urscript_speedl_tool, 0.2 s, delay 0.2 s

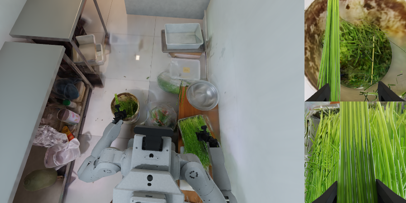R 446 1346 175, -24 82 52, 97 15 21, 41. L -279 1347 372, -7 81 59, 97 -9 24, 55. Camera 1490, 1 94 34, 100 -1 0

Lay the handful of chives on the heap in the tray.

speedl(in_tool([-0.043, 0.018, 0.053, -0.06, 0.00, -0.06]), a=5) # right
rq_move(155) # right
speedl(in_tool([-0.012, -0.028, 0.053, 0.03, 0.03, 0.01]), a=5) # left
rq_move(101) # left
